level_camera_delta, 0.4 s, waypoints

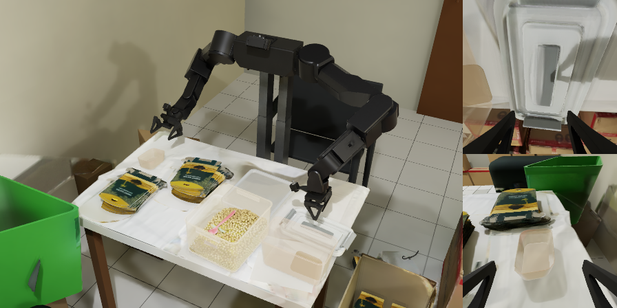R -315 1154 1843, -52 32 -80, -84 0 55, 99. L 312 1166 1328, 7 99 -14, 50 9 86, 59. Camera 1263, 0 56 83, 100 0 0

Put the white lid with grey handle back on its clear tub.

R500500500500500500501 L503571502504507497501
